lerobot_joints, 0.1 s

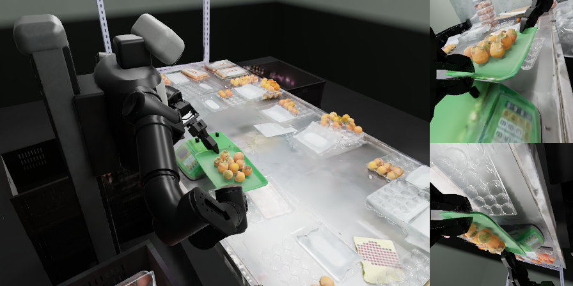R joints 35 -71 6 -120 66 -18 -5, 304 -172 108, 47 73 -50, 8 53 84, 6. L joints 8 33 -2 -117 -68 -55 -41, 361 89 119, 37 -65 -67, -6 70 -71, 5. Camera -179 -940 919, 39 75 -54, 89 -46 0
{"right_j1.pos": 35.2, "right_j2.pos": -70.6, "right_j3.pos": 6.3, "right_j4.pos": -120.5, "right_j5.pos": 66.5, "right_j6.pos": -18.1, "right_j7.pos": -5.0, "right_grip.pos": 6, "left_j1.pos": 7.7, "left_j2.pos": 32.7, "left_j3.pos": -1.7, "left_j4.pos": -116.6, "left_j5.pos": -67.7, "left_j6.pos": -54.8, "left_j7.pos": -40.9, "left_grip.pos": 5}

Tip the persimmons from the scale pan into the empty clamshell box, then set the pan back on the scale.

{"right_j1.pos": 35.2, "right_j2.pos": -72.1, "right_j3.pos": 6.9, "right_j4.pos": -115.1, "right_j5.pos": 65.2, "right_j6.pos": -20.0, "right_j7.pos": -10.7, "right_grip.pos": 0, "left_j1.pos": 4.4, "left_j2.pos": 30.7, "left_j3.pos": -6.9, "left_j4.pos": -117.2, "left_j5.pos": -67.1, "left_j6.pos": -52.1, "left_j7.pos": -46.9, "left_grip.pos": 0}
